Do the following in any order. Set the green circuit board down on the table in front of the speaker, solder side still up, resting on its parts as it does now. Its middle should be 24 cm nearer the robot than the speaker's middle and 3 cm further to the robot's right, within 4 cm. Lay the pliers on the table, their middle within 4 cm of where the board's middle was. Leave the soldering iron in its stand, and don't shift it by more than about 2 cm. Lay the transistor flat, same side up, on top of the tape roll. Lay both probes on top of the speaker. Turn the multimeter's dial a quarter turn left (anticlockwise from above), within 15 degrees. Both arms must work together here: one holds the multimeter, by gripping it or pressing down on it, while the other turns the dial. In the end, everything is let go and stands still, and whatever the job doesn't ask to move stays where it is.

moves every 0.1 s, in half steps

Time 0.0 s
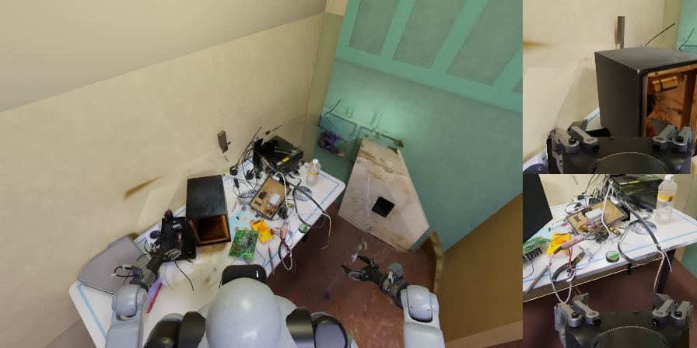C546 R598746358461559571589502546090e605712219 L407741381520525595598502479090e402748224

R472504512500486500460 L521512477495518503460
R444510523502472500460 L545522456491538505460
R423516532502462500460e563458555 L553538437485550508460e425404469
R414518535500460500471e571452572 L559544427483556510471e415396484
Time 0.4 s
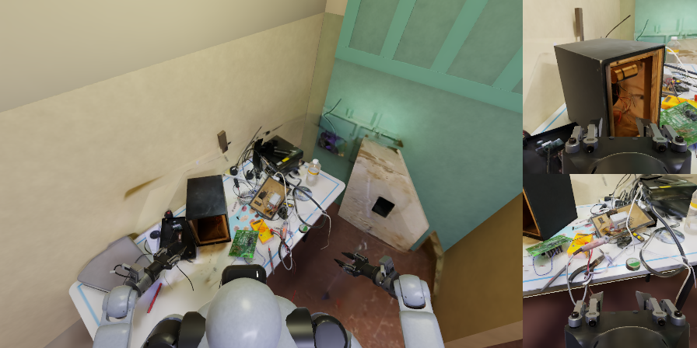C546 R586747363448558562577501564044e613708227 L419745371546531583587503450044e393737221

R408526536498460500482 L563550426482560514483
R404526535498460500492 L562546432484560514492
R403528531496468497500 L563546440486562514500
R403528529496476497500 L564544444488562516500
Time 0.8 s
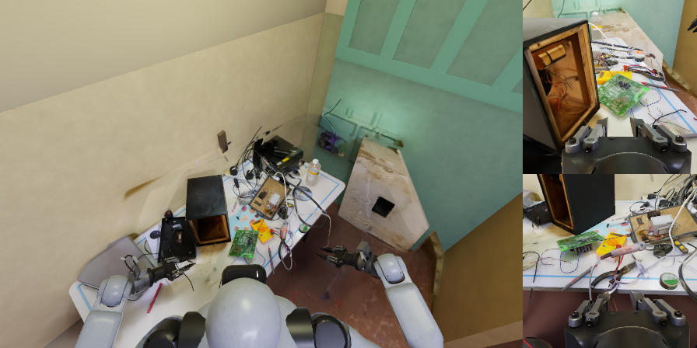C546 R567752370435560546559501581032e626702245 L433753357573545551556503417032e377722229

R400534521493492495500 L566546449490562517500
R401540515489502492500 L569544451494562517500
R399544500485516492500e520474557 L567544457495562520500
R404548495481530489500e519472565 L569542457495564520500
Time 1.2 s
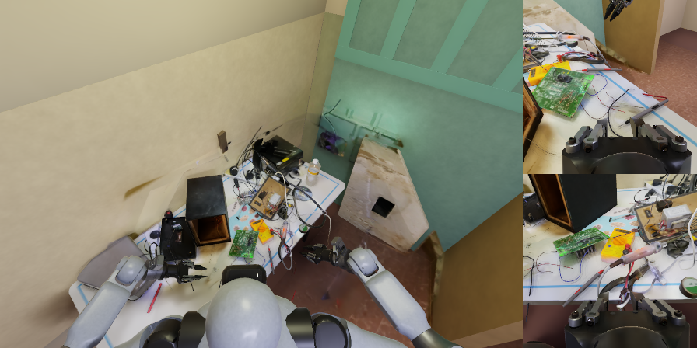C546 R549760375443567547567504574032e631698260 L448762347582556513513504401032e362707252

R408552481480536487500 L566544461497564520500
R414548478482538487500 L565544465497564520500
R420548479482542485500 L563546468499564522500
R420552477480546483500e488440731 L560548472501564522500
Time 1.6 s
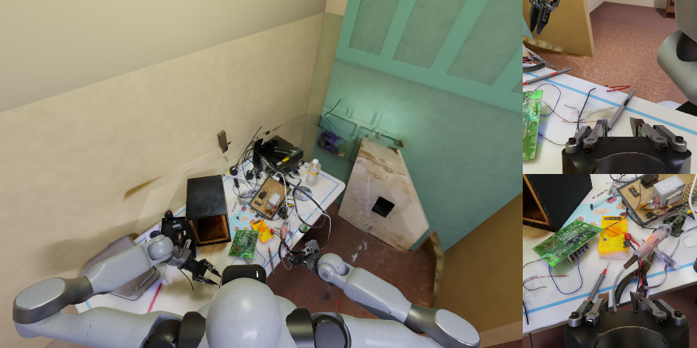C546 R534768374462576553585506552032e632691284 L462770341570567478467503406032e360675295

R425558471478550483500e452438776 L562548476503564519500
R428562466474550482500e407452796 L564544487508564517500
R438554467478542483500e382478754 L557538494508554515500
R444536482488530488500 L553530495506548513500
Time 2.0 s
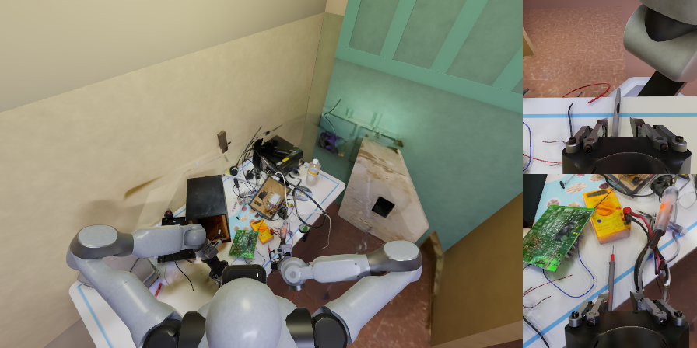C546 R522778369488586550598502521032e618684330 L474778338547576456431501428032e378664328

R470516498495516495500 L529518498503526506500
R488504502 L510506501502508502500
L497502504
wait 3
R499522510 L501524496
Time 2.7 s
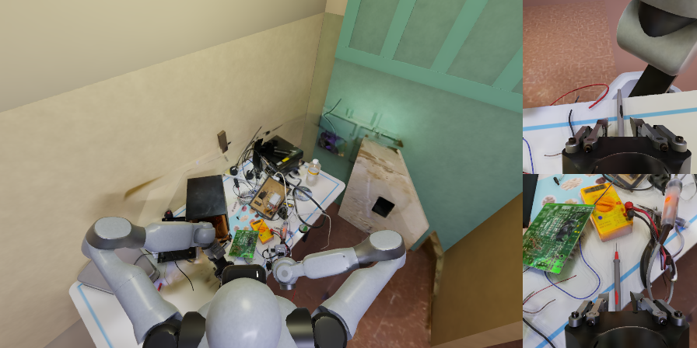C546 R519780370491587549599501517032e611685339 L477780338542578454426500433032e384664335

R495546520 L504546488
R498552518 L505548480
R498546514 L504540484498498500500
R499530508 L503526490
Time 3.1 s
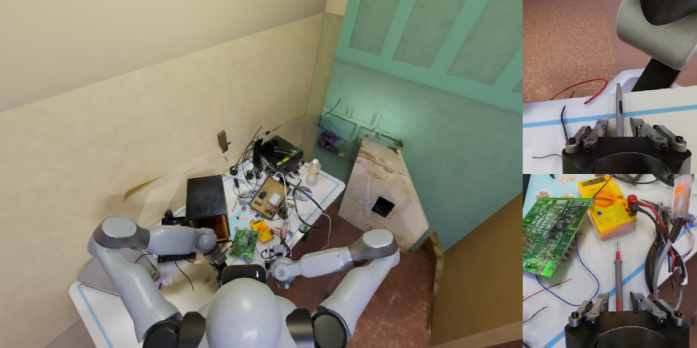C546 R518788373491587549599501517032e609689342 L477788335543578454426500432032e385668338

R499520504 L501518492
R500514502 L503514496
R500516502 L503514496
R500510500498500500468 L503508496500500500469
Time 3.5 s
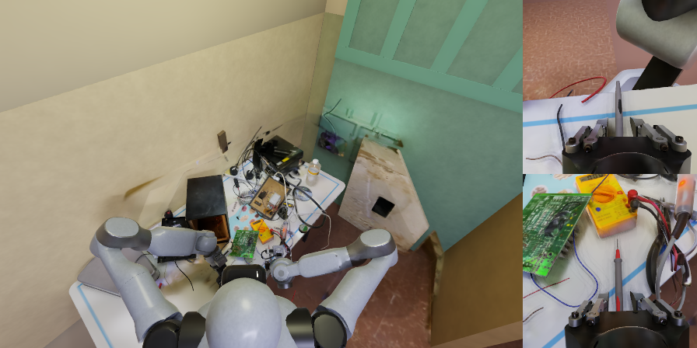C546 R518791374491587549599501517032e608690343 L478791335543577454426500432032e385670339

R500504500498500500468 L502504498500500500469
R498500500500500500479 L500502498500500500480
R498500500500500500490 L501502496500502500490
R498500500500500500490 L501502496500502500490
